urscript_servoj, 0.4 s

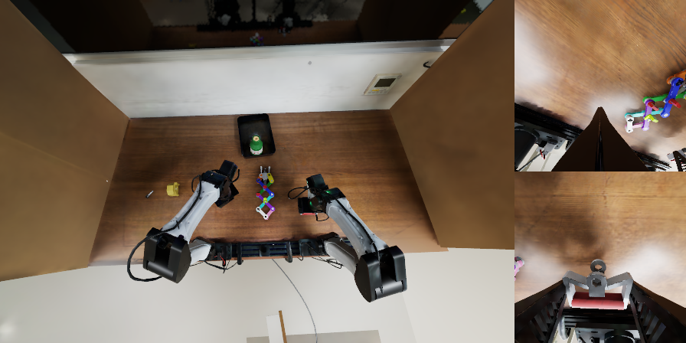R joints 12 68 35 -54 1 15, 171 -207 64, 4 0 -100, -2 -100 0, 76. L joints -22 82 56 -63 0 -57, 219 158 109, 0 0 -100, 57 -82 1, 0. Camera 28 26 910, 37 0 -93, -4 -100 -1
servoj([0.2128, 1.1945, 0.6116, -0.9475, 0.0099, 0.2580]) # right
rq_move(52) # right
servoj([-0.3888, 1.4361, 0.9829, -1.0951, -0.0007, -0.9955]) # left
rq_move(255) # left

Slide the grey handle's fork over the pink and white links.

servoj([0.3727, 1.1870, 0.6122, -0.9606, 0.0177, 0.4211]) # right
rq_move(161) # right
servoj([-0.1526, 1.4473, 0.9828, -1.1268, 0.0037, -0.5362]) # left
